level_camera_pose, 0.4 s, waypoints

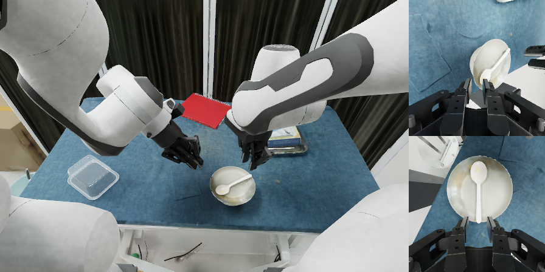R 144 535 434, -4 99 -10, -47 7 88, 28. L -14 542 432, 61 78 -14, 77 -62 -14, 18. Camera 686, 2 71 71, 100 -2 0
R536634359496599490453507588028 L496636358561578486577438486018

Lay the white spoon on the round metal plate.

R536633359496599490453507588028
